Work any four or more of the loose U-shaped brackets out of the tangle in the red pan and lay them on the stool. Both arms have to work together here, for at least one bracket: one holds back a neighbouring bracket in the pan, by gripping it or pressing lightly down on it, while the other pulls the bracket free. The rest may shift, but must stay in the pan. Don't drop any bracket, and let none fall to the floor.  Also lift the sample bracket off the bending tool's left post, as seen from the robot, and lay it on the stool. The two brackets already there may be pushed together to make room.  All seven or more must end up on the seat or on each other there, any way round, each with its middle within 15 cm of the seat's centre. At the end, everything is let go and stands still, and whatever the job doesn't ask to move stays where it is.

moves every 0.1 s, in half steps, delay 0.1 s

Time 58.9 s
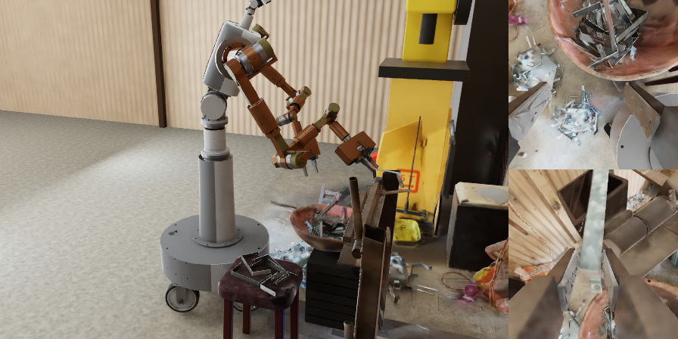C520 R625656698561558446423527442017e530638676 L570690773530589466424501435060e567613879 E500560

R490442502
R482420506
R460418516
R438426524e486498536
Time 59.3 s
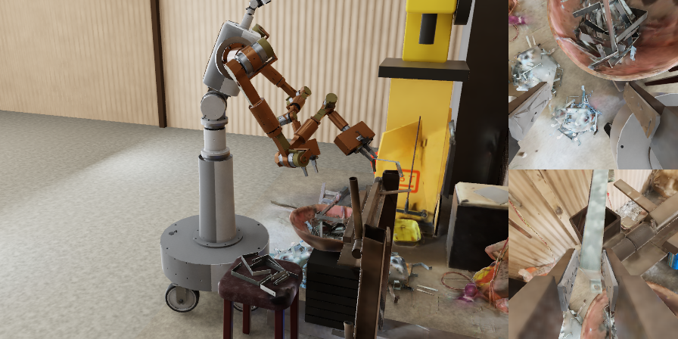C520 R622642698561558445423527442017e531637678 L570690773530589466424501435060e567613879 E500560

R426436527e478500538
R424444527
R444460522
R462474516
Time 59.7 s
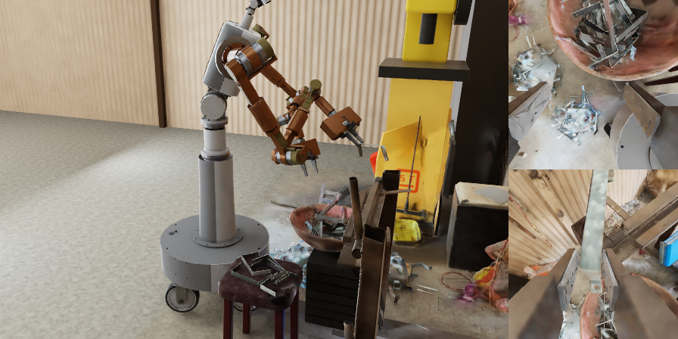C520 R608630704561558445423527443017e529637685 L570690773530589466424501435060e567613879 E500560

R482488508
R496496502
hold
hold
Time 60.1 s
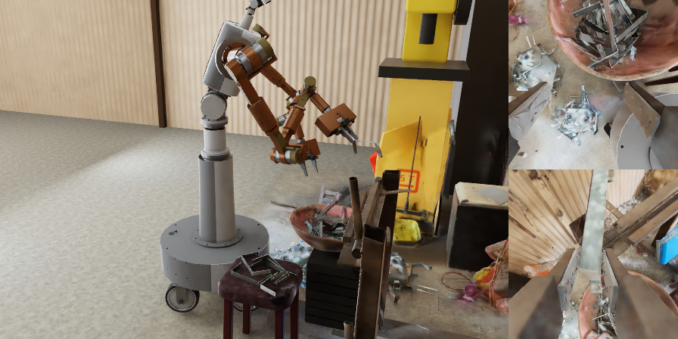C520 R604627705560558445422527443017e527637686 L570690773530589466424501435060e567613879 E500560

R494514492498500498490e488506488
R474546476490500494490e460522454
R444586460484498488490e421536413
R412618441478492486490e383538375
R379638437478484488490e357528353
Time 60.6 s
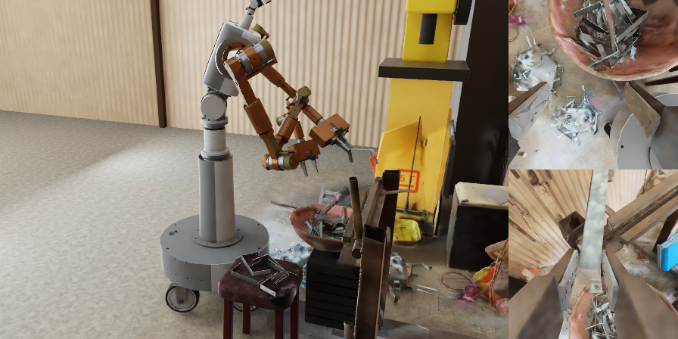C520 R596639700565549442426528439017e516641674 L570690773530589466424501435060e567613879 E500560

R347642441482476492490e343506343
R326634446488470498490e343482347
R322616454496468506490e359464363
R346586463500474508490e391458393
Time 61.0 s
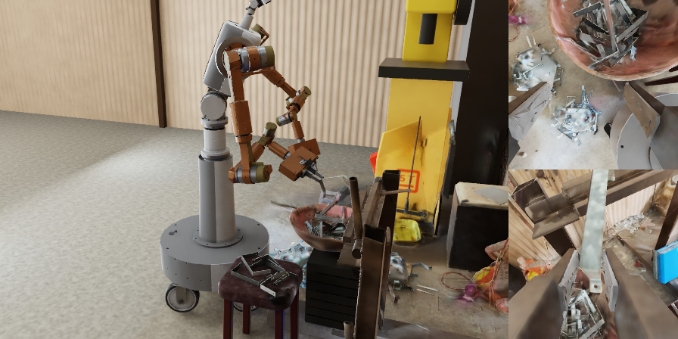C520 R565667689578540451439526425017e487642646 L570690773530589466424501435060e567613879 E500560

R398550475500484506490e435470435
R460518490500494504490e474486476
R492504496
R500500500
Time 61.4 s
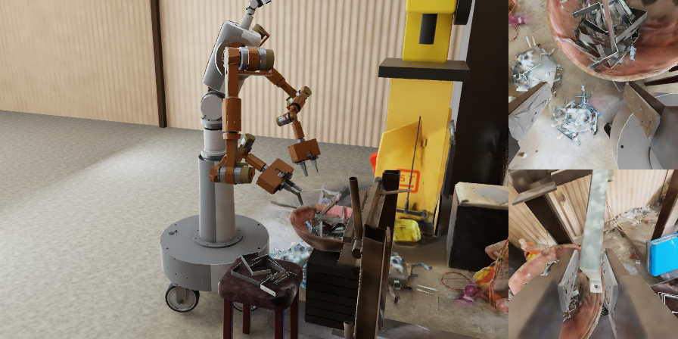C520 R547676685580543459446524419017e473637632 L570690772530589466424501435060e567613879 E500560

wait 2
R498508500500498500490e498498496
R494532504502490500490e490494486
R484564508504482502490e482486476
R466594506506476506490e474480466
